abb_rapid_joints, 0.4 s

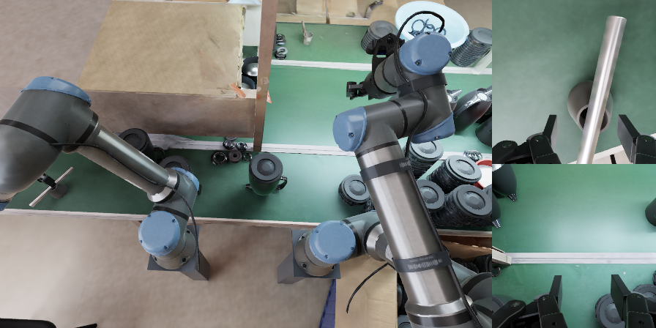R joints -72 -54 -113 -77 81 14, 373 -313 506, 46 -2 -89, 2 -100 3, 47. L joints -10 -120 -106 -44 90 101, 232 803 85, 0 0 -100, -38 -93 0, 58. Camera -183 2 1128, 46 1 -89, 4 -100 1
T_ROB_R: MoveAbsJ [-72.1,-54.2,-113.0,-77.2,80.9,13.8], vmax, fine, tool0;
T_ROB_R: g_MoveTo 46.9;
T_ROB_L: MoveAbsJ [-10.2,-120.1,-106.1,-43.5,90.0,101.1], vmax, fine, tool0;
T_ROB_L: g_MoveTo 57.8;

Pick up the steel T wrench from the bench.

T_ROB_L: MoveAbsJ [-9.9,-119.8,-106.9,-43.1,90.0,102.3], vmax, fine, tool0;
T_ROB_L: g_MoveTo 57.2;
